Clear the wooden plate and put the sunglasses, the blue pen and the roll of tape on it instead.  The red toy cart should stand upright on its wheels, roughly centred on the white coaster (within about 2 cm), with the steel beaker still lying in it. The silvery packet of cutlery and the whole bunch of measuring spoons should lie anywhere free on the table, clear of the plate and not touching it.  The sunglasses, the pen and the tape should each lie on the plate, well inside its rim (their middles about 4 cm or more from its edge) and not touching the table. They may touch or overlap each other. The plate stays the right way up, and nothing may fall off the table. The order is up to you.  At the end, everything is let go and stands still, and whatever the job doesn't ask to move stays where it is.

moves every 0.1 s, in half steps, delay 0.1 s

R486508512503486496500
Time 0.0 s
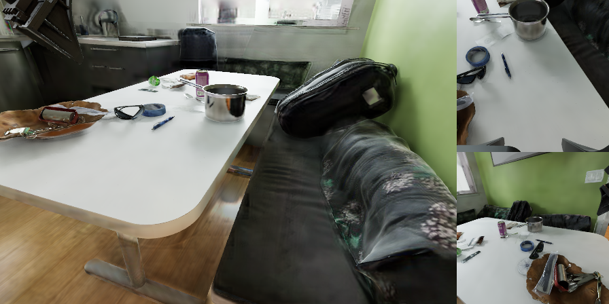C529 R428514360547567557576501435075

R474516522505470493500
R462526530508456491500
R451536534508448491500
R448538539508444491500
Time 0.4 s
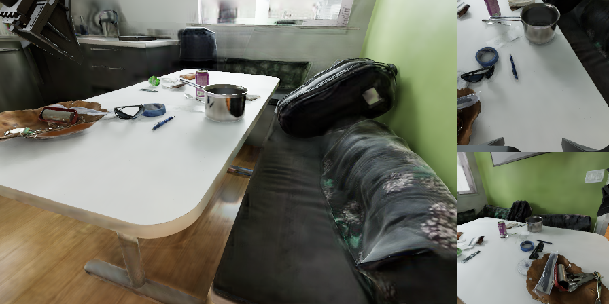C529 R425516362543564564583501444075

R447536545510442490500
R445534547510442488500
R443534546512442488500
R445530543513442486500
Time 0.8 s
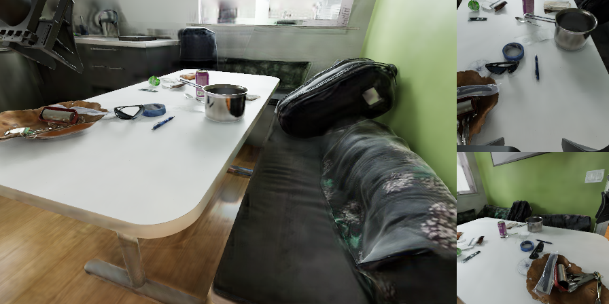C529 R418521368527559576594500467075

R450528538513442486500
R453524536513442486500
R451526534513442486500
R449534535510440488500
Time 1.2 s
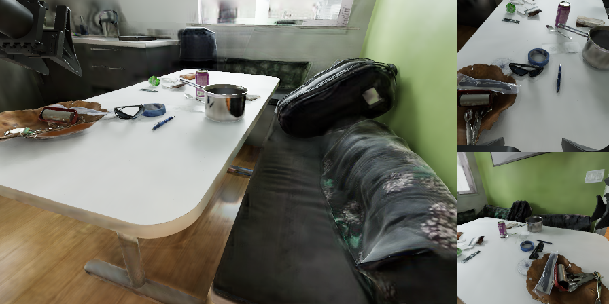C529 R412523373510553584599495491075

R447544535508440489500
R445550535508440489500
R441550532508440489500
R442546530510442490500
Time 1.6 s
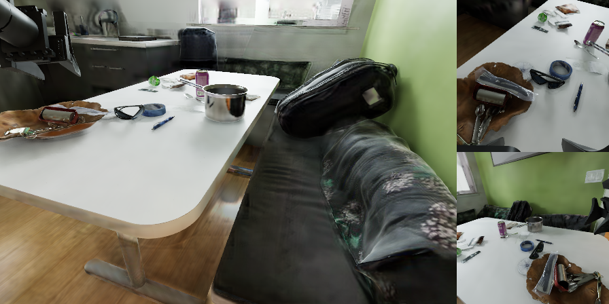C529 R406527378490548587598489517075

R444544530510442490500
R444544528510442490500
R444546526510442490500
R447542525510442490500
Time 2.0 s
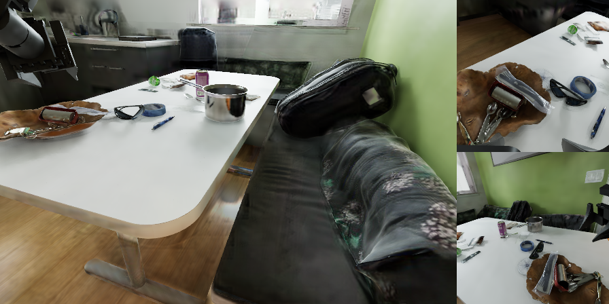C529 R399531383470545584590483541075

R449534523512442490500
R448528529514442488500
R442528530514442490500
R436534529512442490500
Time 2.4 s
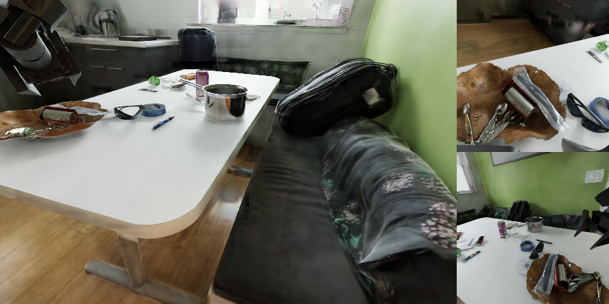C529 R394536388451542576575475561075

R436540525510442492500
R439540519508444491500
R444538516507444493500
R445538512507444493500
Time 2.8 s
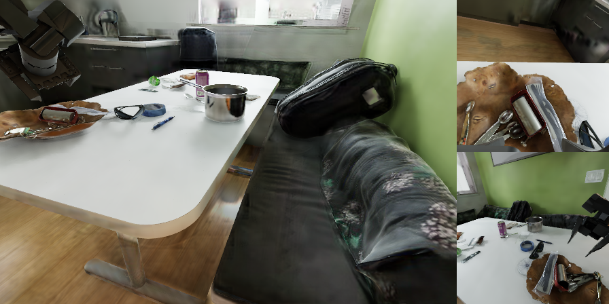C529 R386540394435542564554467577075

R448538509507444493500
R446544504505454497500
R449544501502464500500
R454542498500474502500
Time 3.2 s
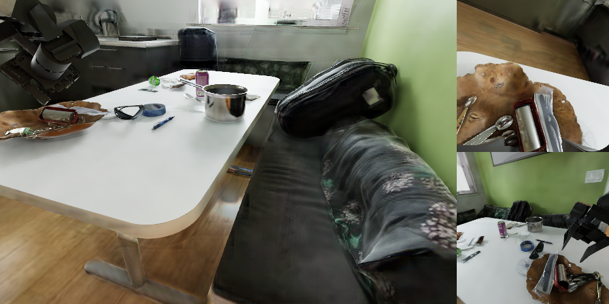C529 R381544399424543549532460586075

R461536501497480504500
R471528505500486502500
R475524505499488504500
R477524504497490504500
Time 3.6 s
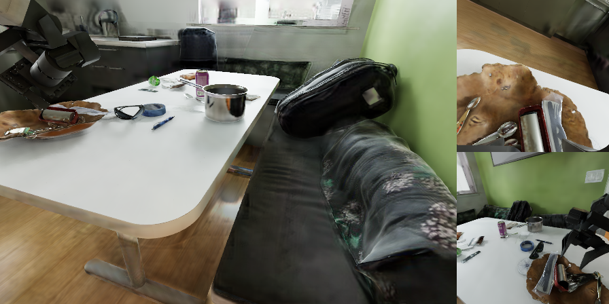C529 R376548400420543542524459588075

R479526504497490504500
R479526504497490504500
R477526502497492504500
R482522499495492503500
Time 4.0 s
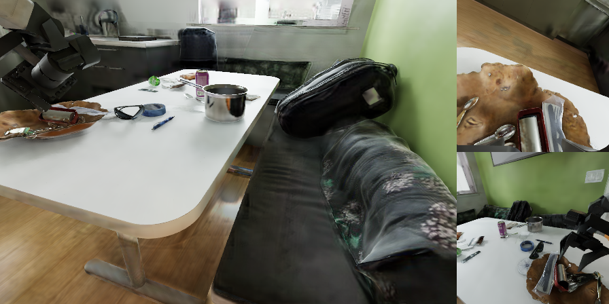C529 R375550402419543540521458588075

R484518497495494503500
R489516496497496504500
R489518494495496505500
R489518492495496505500
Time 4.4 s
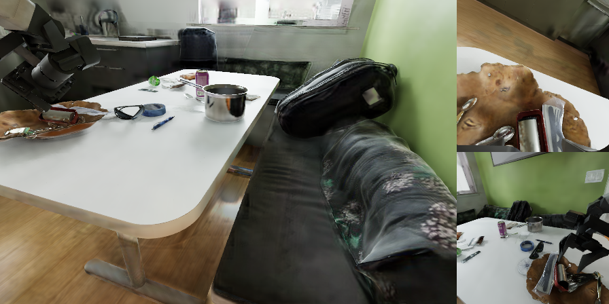C529 R374550403419543539520457588075

R489518492495496505500
R489516492495498505500
R491510494
R493504495
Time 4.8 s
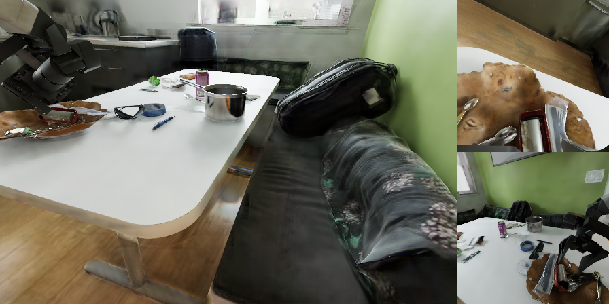C529 R373551402418542538519458589075

R497504495
R499506496
R501506496
R501506496
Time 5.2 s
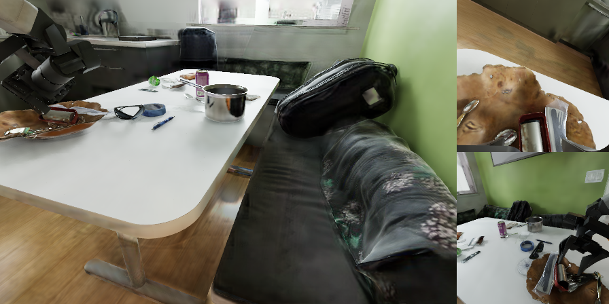C529 R372551402417542538519458589075

R501506496
R501504496
hold
hold
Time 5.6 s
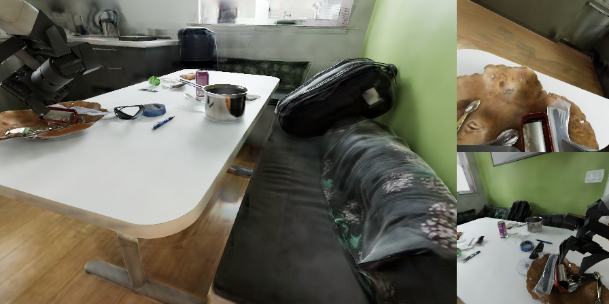C529 R372552402417542537519459589075

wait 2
R499502506502500498500
R498504512505498497500
R495506515507498495500
R492508519507498495500
R490506521509498496500
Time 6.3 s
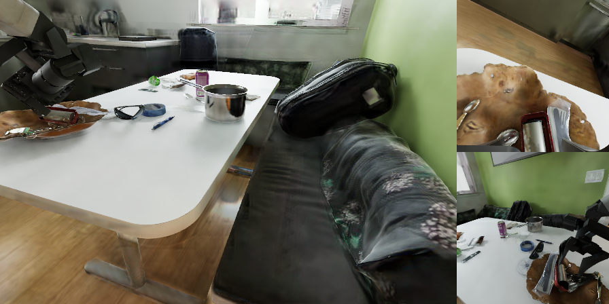C529 R372553402417542537519458589075

R491506517507498495500
R493510517507498495500
R493510517507498495500
R493510515507498495500
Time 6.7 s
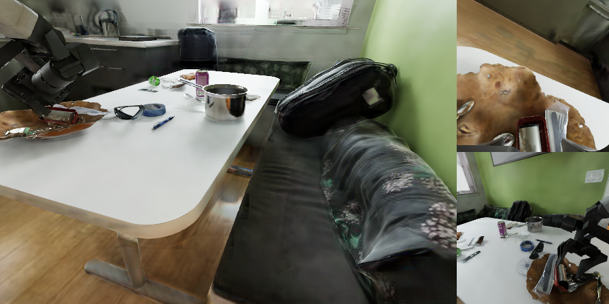C529 R370553404417541537518456588075

R491512515507498495500
R491512515507498493500
R493512515507498493500
R493512515505498495500
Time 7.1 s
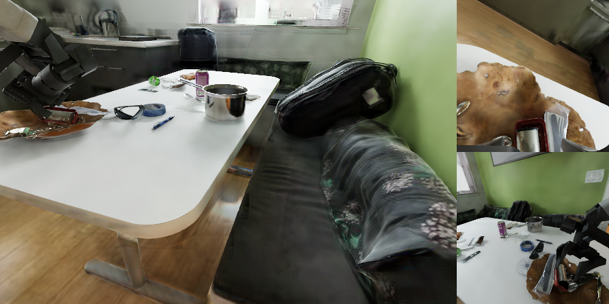C529 R369555405417541537516454587075

R495514515505498495500
R495514513505498495500
R493512515505498495500
R493510517505500495500
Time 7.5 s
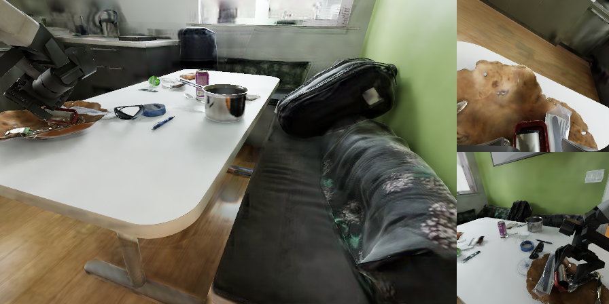C529 R367557406416540537515453587075

R493510515503500494500
R493512515503500494500
R494516513503502494500
R495516513503502494500
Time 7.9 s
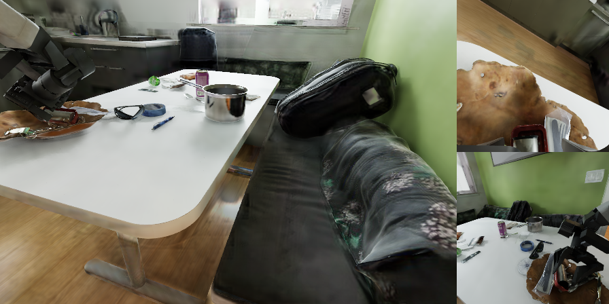C529 R366558408416540536514452586075

R496516511501502494500
R495516513501500494500
R496516511501500494500
R498512510501500494500
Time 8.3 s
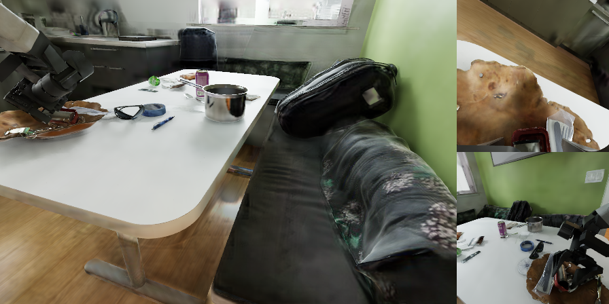C529 R364560408416540536514452587075

R502506511501502492500
R504502511503502492500
R504502511503502492500
R504502509503502492500
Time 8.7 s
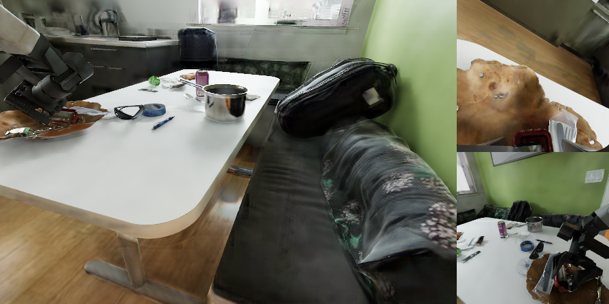C529 R363561408416540536514453587075

R505502507501502494500
R503500505
R504498503
R502496502
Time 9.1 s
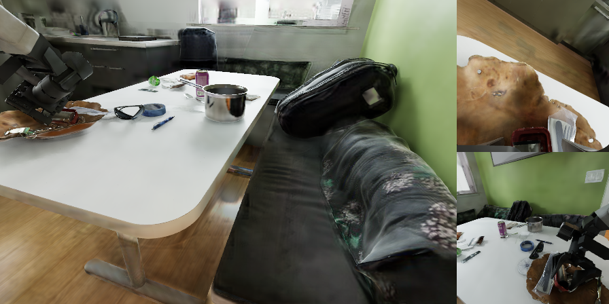C529 R364562409417542536513452587075

R500496502
R500494502
R500494502
R500496502
R500496502
R500496502
R500496502
R500496502
R500496502
R500496502
R500496502
R500496502
R500496502
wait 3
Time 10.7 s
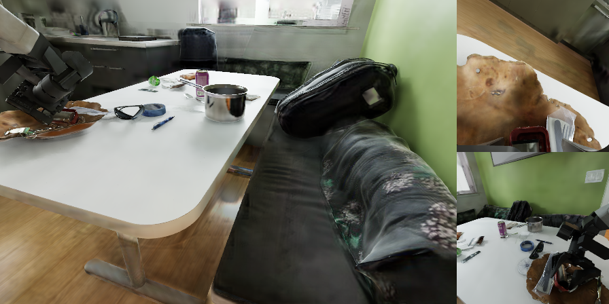C529 R364561410417543537513452586075

hold
R498500500500498500460
R498500498500498500460
R498500498500500502460
R500500498500500500460
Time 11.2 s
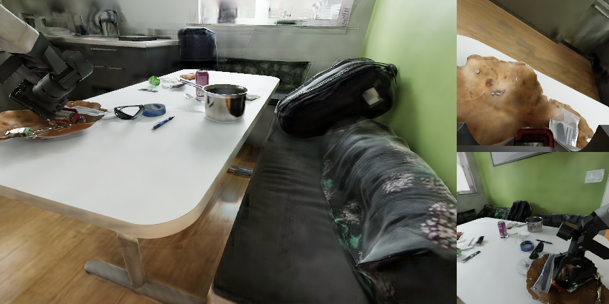C529 R364561410417543536513452587048

R500500500502500500460
R500500500502500500460
hold
hold
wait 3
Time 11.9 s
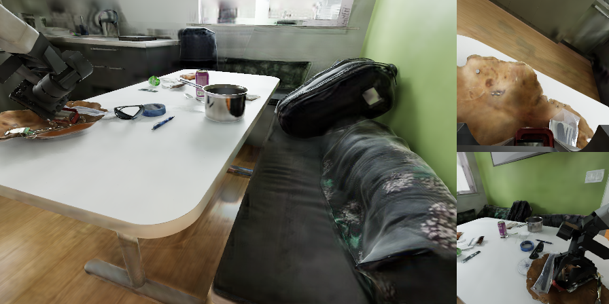C529 R364561410417543537513452587048

hold
hold
hold
hold
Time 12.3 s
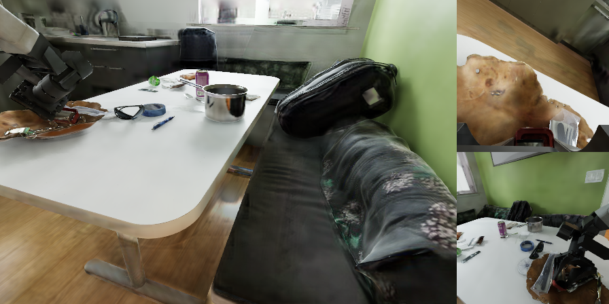C529 R364561410417542537513451586048

hold
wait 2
R503464482495512503490
R507426465492524509490
R508418467490536512490
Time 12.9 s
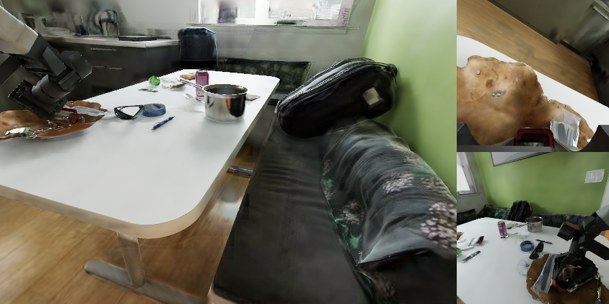C529 R363561407417542537516453587048

R512416492496544511490
R515432517498550512490
R518452522494554513490
R516458523491556515490
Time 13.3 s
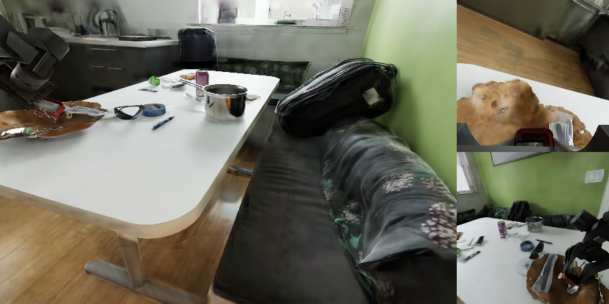C529 R363550402423539550535459584048

R514450525494556513490
R515446529495556513490
R519446532495558513490
R524454535495560515490
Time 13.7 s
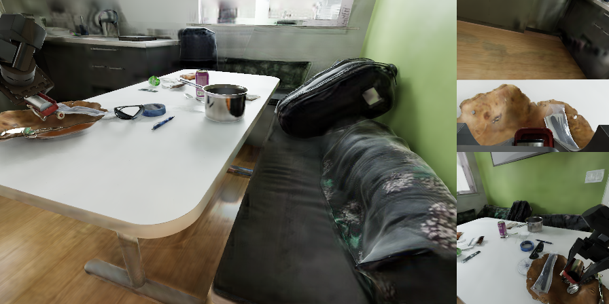C529 R364547402434538565556468576048

R526462535493560515490
R529472542493560515490
R530478546493560515490
R533480551495560515490
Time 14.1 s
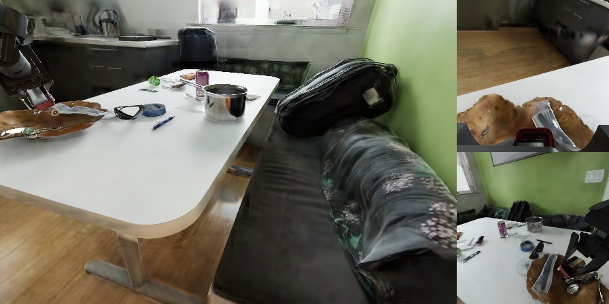C529 R365544406450539577576477561048

R534482557495560515490
R536482559495560515490
R534484559495560515490
R532484557495560515490
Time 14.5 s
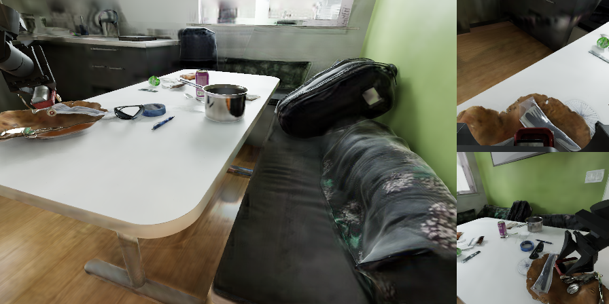C529 R368544410468541585590485541048

R533488553495560515490
R533490553495560517490
R534496549491560517490
R534500545489560516490
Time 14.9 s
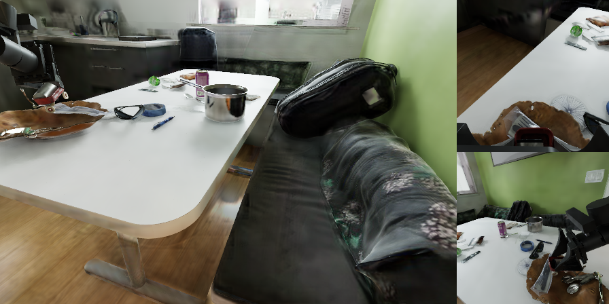C529 R370543417487542590598493518047

R533504541487560516490
R530508534487560518490
R529512530485560517490
R531514530485560517490
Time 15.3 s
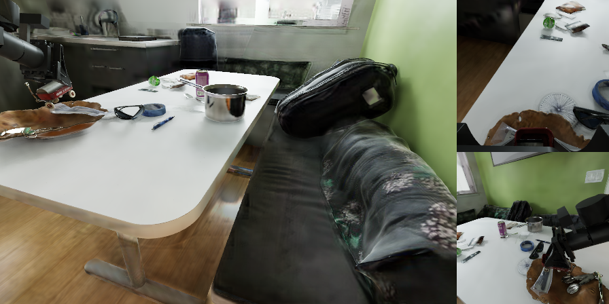C529 R372542423506546589600502493047

R531514532485558516490
R529514522488546510490
R525514517488542510490
R524516513488538508490
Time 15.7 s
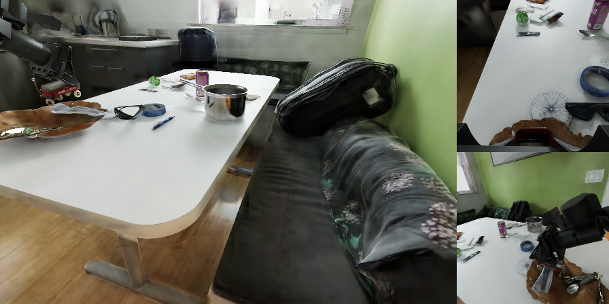C529 R376543428523552582594508468047

R521512518488538508490
R516510513491530504490
R514508511491528504490
R514510511491528504490
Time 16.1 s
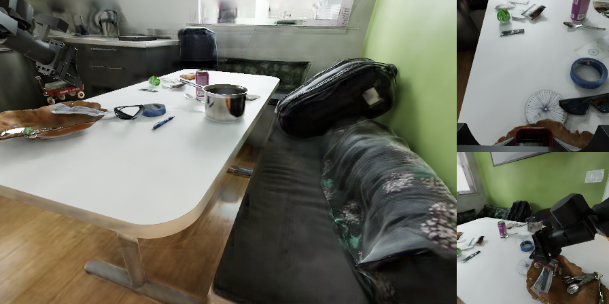C529 R377544431531556577589511457047

R516510515491530506490
R514510515491530506490
R511510506491524502490
R510510500492518501490
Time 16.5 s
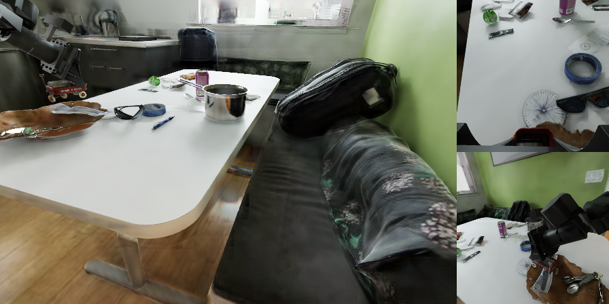C529 R378544434537559572584513447047

R507510495494512499490
R506508499494508497490
R506506503496506497490
R505504505499506496490
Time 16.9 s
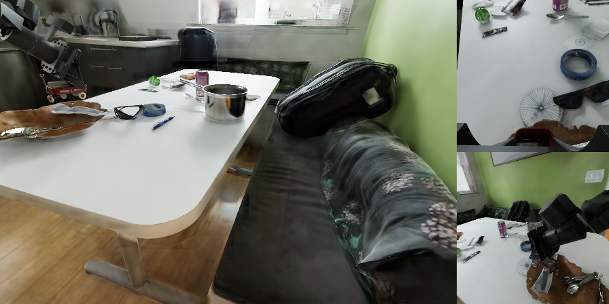C529 R379545433539561569581513443047

R503502505
hold
hold
R502496502
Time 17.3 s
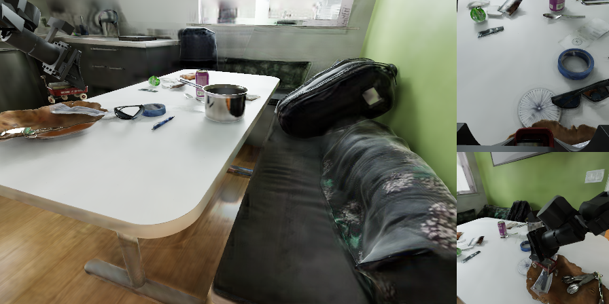C529 R379546433541561568580511441047

hold
hold
hold
R518498526500496498490
R533498551503490496490
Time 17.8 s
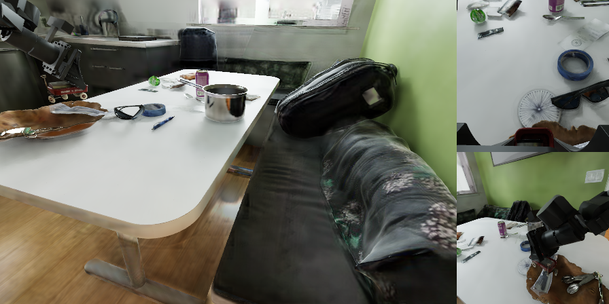C529 R379545433542560568580511441047

R536496558503488494490
R548500560503488494490
R557500563503490494490
R546496559503490494490
